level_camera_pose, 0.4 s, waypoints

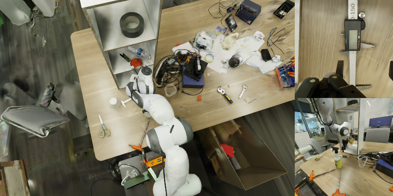R -50 1313 422, -18 98 -7, 45 2 -90, 56. Camera 1427, 2 96 27, 100 -2 0
R487828356482598493545502410056

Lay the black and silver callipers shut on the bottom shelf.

R489853359477597487547500412056
